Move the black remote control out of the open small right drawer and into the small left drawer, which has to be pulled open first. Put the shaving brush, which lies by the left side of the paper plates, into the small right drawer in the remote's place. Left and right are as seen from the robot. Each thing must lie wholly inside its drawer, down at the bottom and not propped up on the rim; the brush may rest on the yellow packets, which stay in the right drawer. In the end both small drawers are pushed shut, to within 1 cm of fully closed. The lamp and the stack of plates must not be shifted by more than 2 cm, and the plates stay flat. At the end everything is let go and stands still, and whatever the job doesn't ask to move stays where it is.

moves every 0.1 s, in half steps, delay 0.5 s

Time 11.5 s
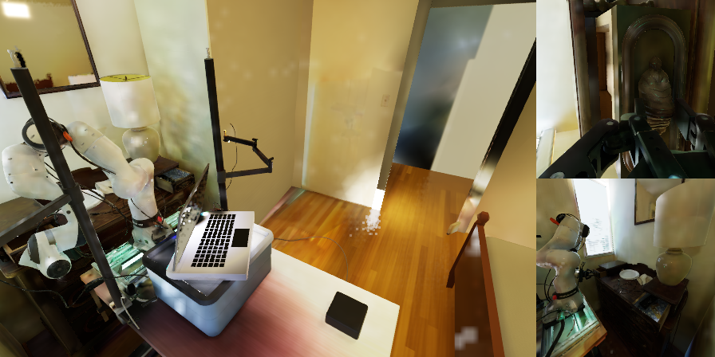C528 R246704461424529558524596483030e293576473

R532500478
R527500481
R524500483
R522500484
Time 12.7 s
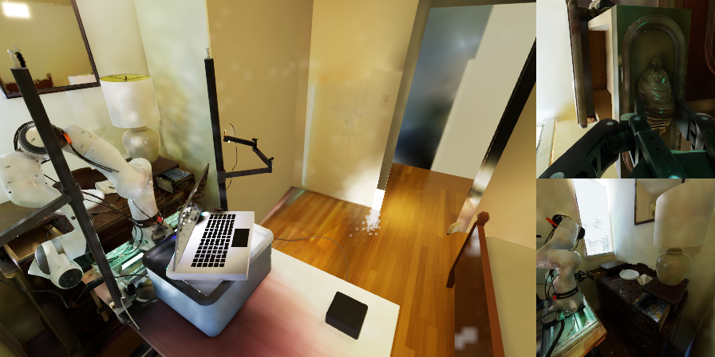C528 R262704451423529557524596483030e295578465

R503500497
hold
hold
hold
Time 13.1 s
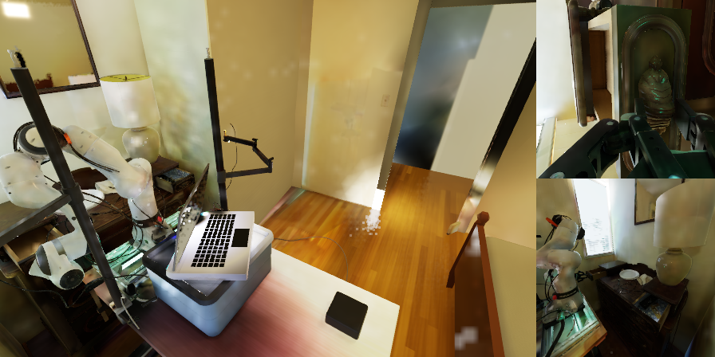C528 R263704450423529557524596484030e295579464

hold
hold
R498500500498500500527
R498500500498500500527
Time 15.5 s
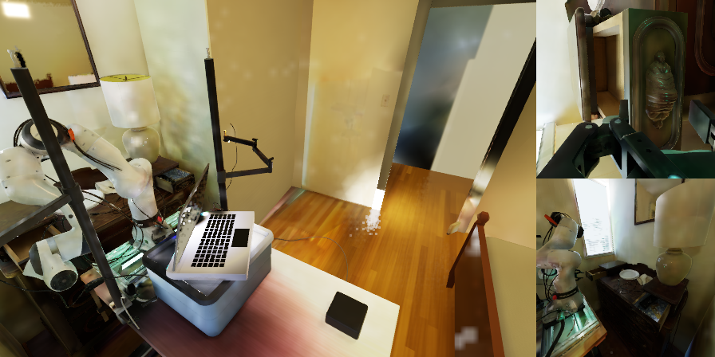C528 R267694445431537562529593477056e300571468

R476472560482536498500
R481478549484530498500
R474476560484534500500
R471476565481536502500
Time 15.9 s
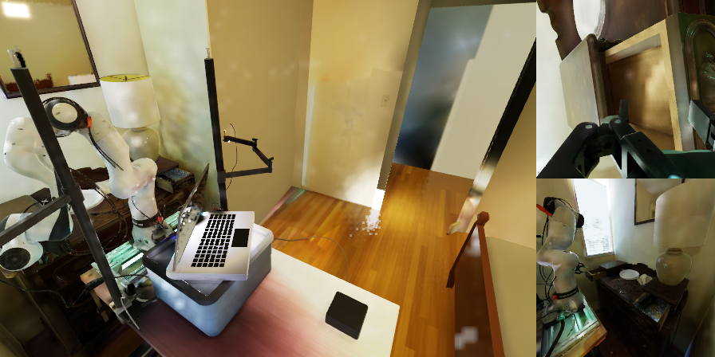C528 R259683454450550571531587460056e311558480

R475478556483532502500
R472478561483534502500
R472478568481538504500
R477482558483532504500
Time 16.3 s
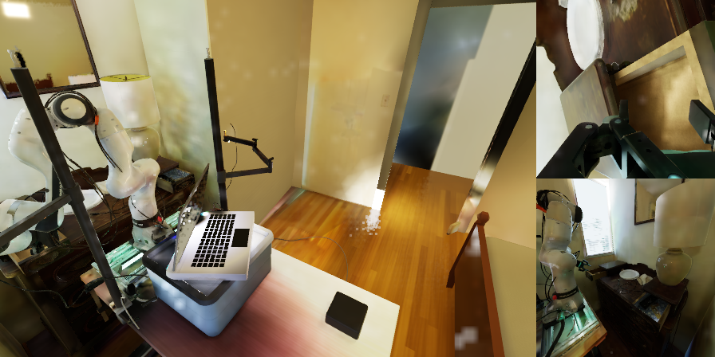C528 R255680463462556574524583449056e319554485

R472482568481534504500
R475484574481536504500
R478486569481532502500
R479486575479532501500
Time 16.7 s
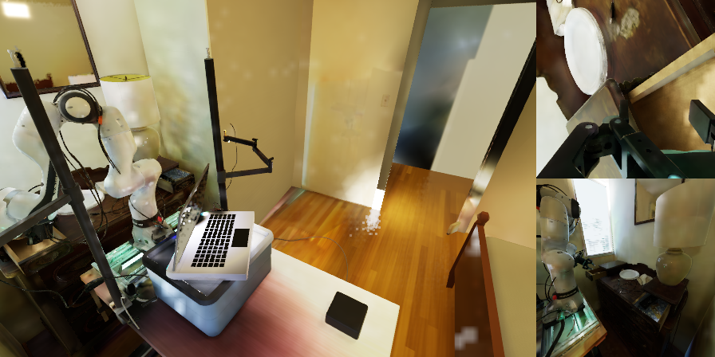C528 R252677473474562574513578439056e325551486

R482486578477532501500
R485486577479532501500
R489486584477530501500
R495490585475530501500
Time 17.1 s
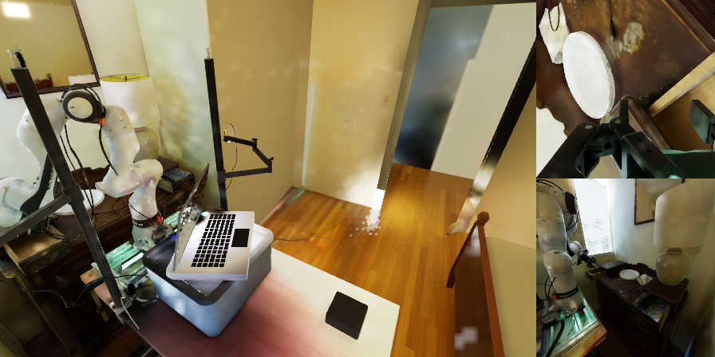C528 R249676484485568572501573431056e330549487

R499492588476528499500
R505494594474526498500
R512498593474524498500
R518500592472522498500
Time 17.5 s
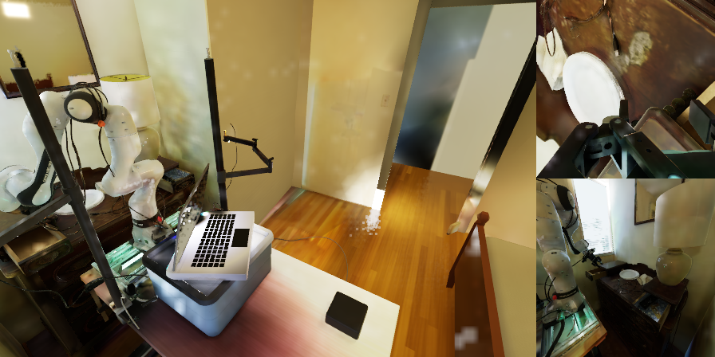C528 R246674496495575566489565425056e335547487

R517502569478516499500
R521504568478514497500
R527506570476514497500
R531508579474514496500
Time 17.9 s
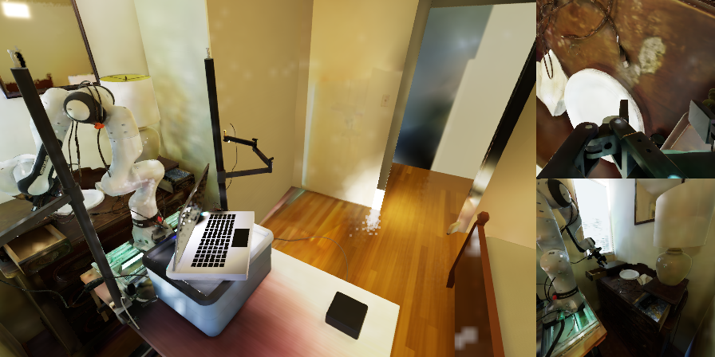C528 R246673510504583556479555419056e338547487

R526508565478512497500
R530510566478512497500
R534512565476510497500
R540512575472510498500
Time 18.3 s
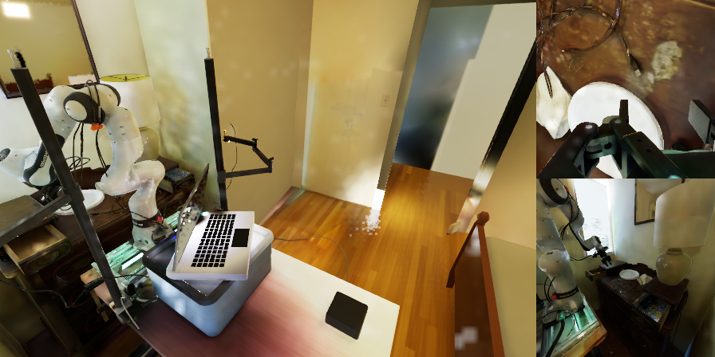C528 R248672522508589545473546415056e341546488

R535512561478508497500
R539512564478508499500
R541512563478508499500
R546512568475510501500
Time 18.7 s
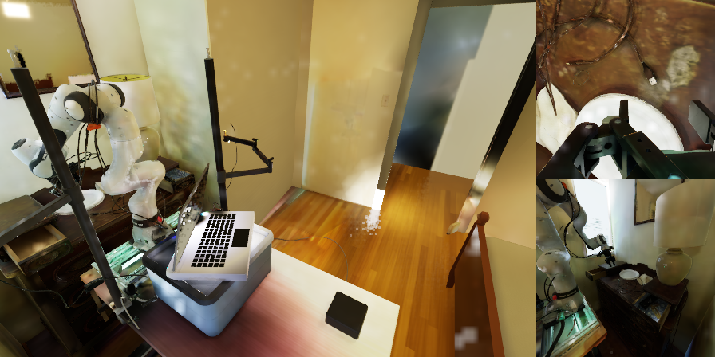C528 R251672533511593535468537413056e342546489

R539512556482508500500
R542512557482506500500
R547512556481506502500
R553512563481506502500
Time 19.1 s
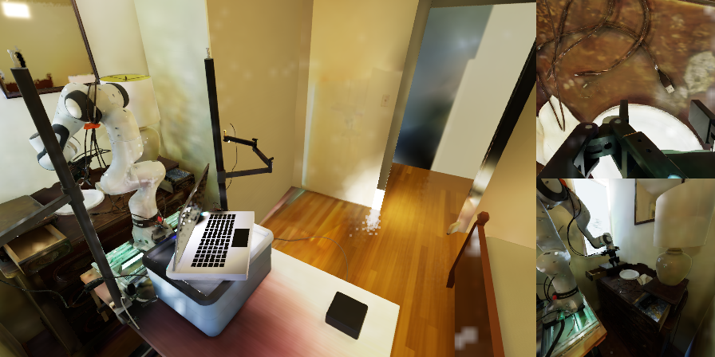C528 R256672544512596525465527410056e343546492

R546512551483506502500
R550512550485506503500
R552512549485504505500
R561512557485504505500
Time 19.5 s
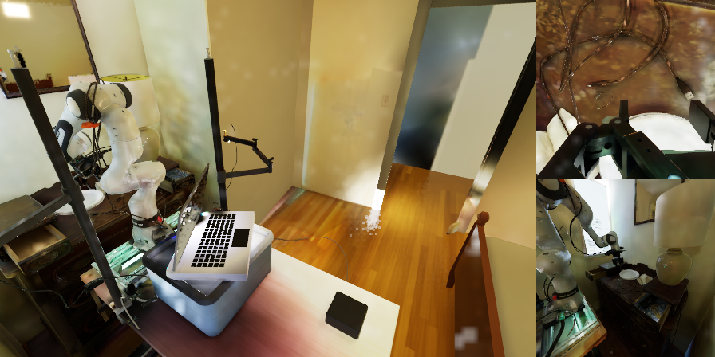C528 R262672554512598517462521410056e343545494

R553512545487504505500
R558514544488504506500
R562514543490504508500
R569512547490502508500
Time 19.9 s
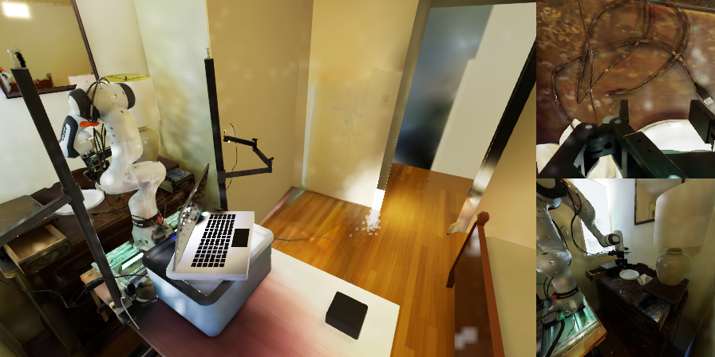C528 R270672564510599510460513409056e345545496

R561512537490502506500
R563512537490502508500
R563512537490502508500
R572512545490502510500
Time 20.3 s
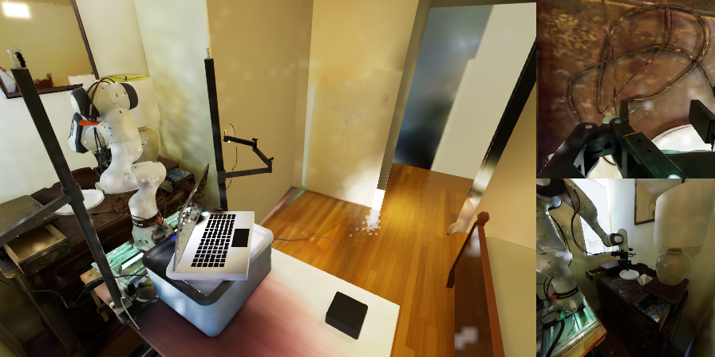C528 R278671573506600506458508409056e346545497

R560512534492502508500
R561514537492502508500
R563514539492502508500
R570514545491502510500
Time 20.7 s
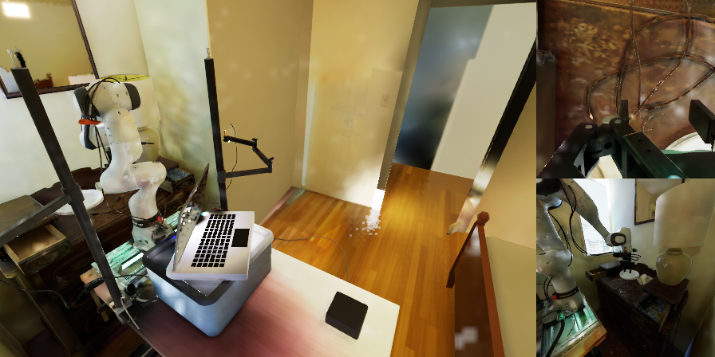C528 R287671581502600503458503409056e348545498

R557516538492502508500
R558518542492504508500
R557520546492504508500
R563524555492504508500
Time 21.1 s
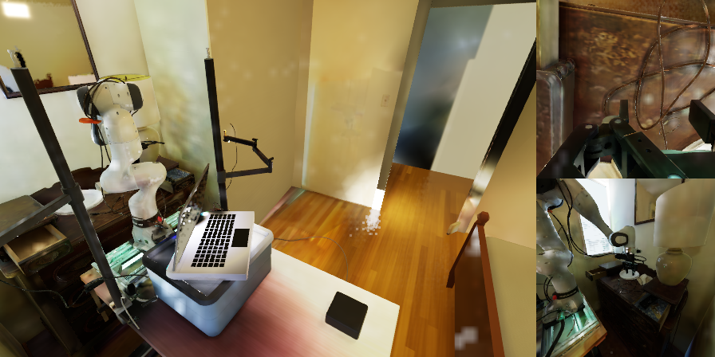C528 R297671588497600501458500409056e350545499

R551524548490504506500
R552532553492504506511
R553538555492506506511
R562542563492506506508
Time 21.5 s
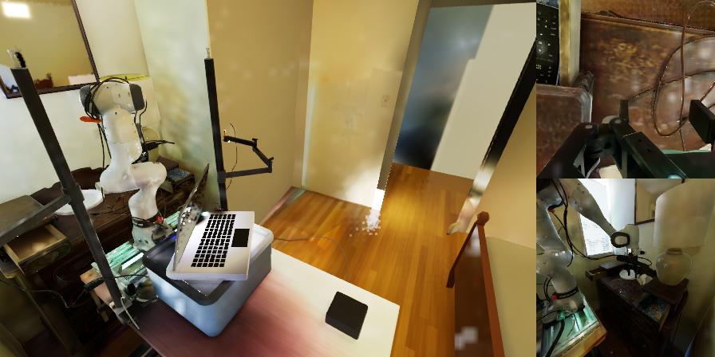C528 R307670595492600500457497410056e352545500

R551540555493506505500
R553548555495508503500
R553554557497508503500
R556560560499510504500
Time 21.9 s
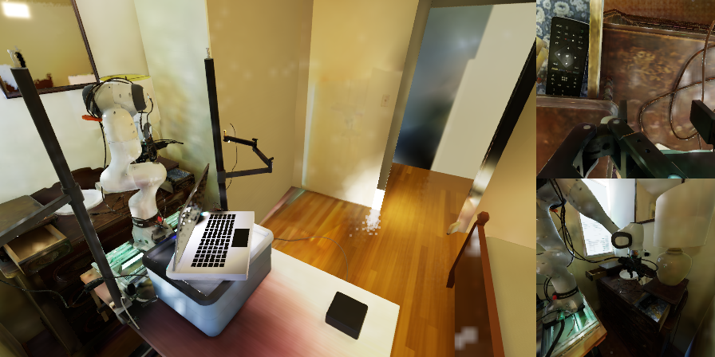C528 R316671602487599500455494411067e353545503

R548556550497510503500
R545556547498510502500
R536554541498508502500
R530552538498508502500
